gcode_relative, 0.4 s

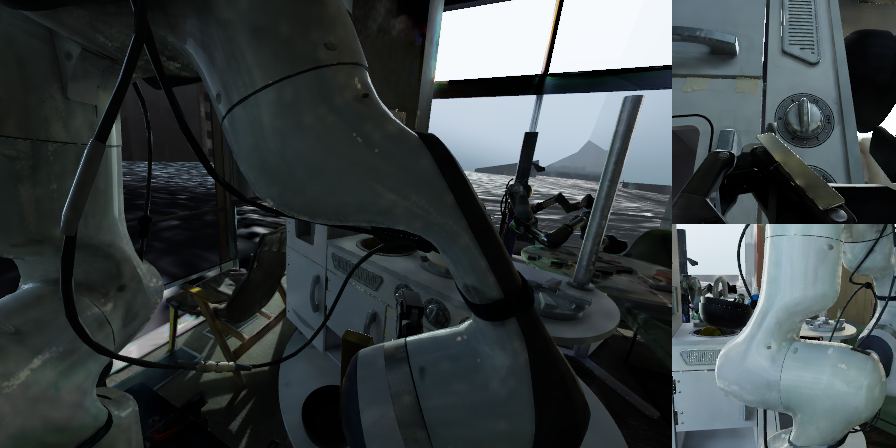R 391 -254 407, 93 36 2, -2 -1 100, 70. Camera -79 -352 687, 86 46 -24, 48 -88 4

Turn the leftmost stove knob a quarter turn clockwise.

G91 G1 X0.0 Y0.6 Z-0.7 A0.0 B0.0 C0.0 S70.3
